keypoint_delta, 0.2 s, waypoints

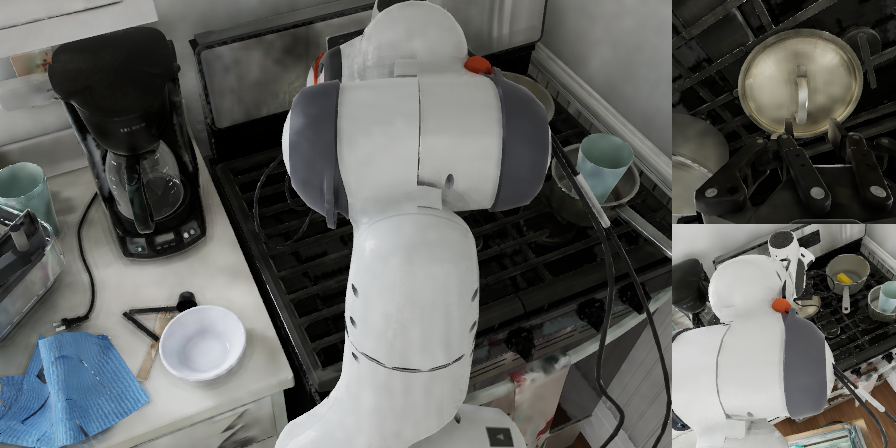R 93 816 915, 2 96 29, -100 0 8, 40. Camera 969, -1 76 66, 100 1 0

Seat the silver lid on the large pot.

R504552524504500499495500500
